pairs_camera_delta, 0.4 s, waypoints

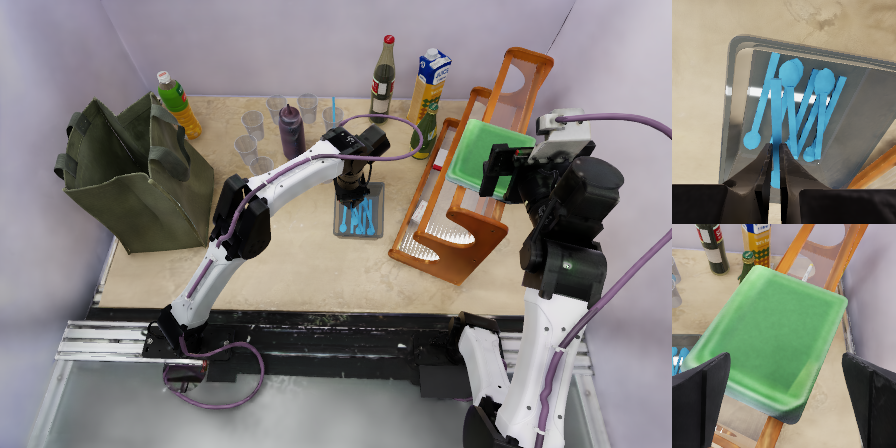R 311 -105 643, 5 -75 66, 100 -2 -10, 90. L 38 -55 956, 1 20 98, 98 -20 3, 5. Camera 890, 0 -46 -89

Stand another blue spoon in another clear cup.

R: position x=+0 y=+0 z=+0 rotation rx=+0.1 ry=+0.0 rz=+0.0 | L: position x=+1 y=-10 z=-16 rotation rx=+1.7 ry=+1.4 rz=-0.7 grip=-5
